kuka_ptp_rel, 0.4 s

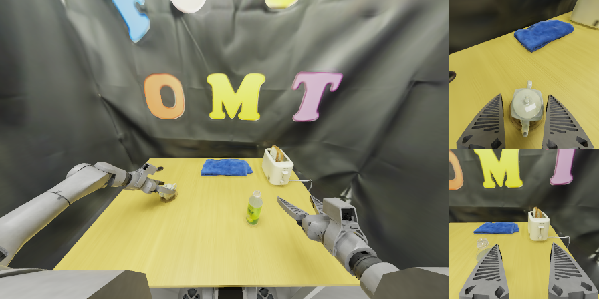R joints -144 3 9 -166 5 -23 7, 213 -253 231, 93 2 -36, 3 -100 0, 119. L joints 66 59 5 -94 -26 41 -45, 430 359 62, 51 -39 -77, -61 -79 0, 103. Base. Camera -118 26 648, 86 -1 -50, -1 -100 1

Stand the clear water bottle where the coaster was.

R: PTP_REL {A1 -1.74, A2 -2.89, A3 0.76, A4 4.14, A5 0.03, A6 4.96, A7 4.09}
L: PTP_REL {A1 8.53, A2 5.06, A3 -10.74, A4 -5.43, A5 -4.15, A6 2.09, A7 -1.72}
L: GRIP(104.7)
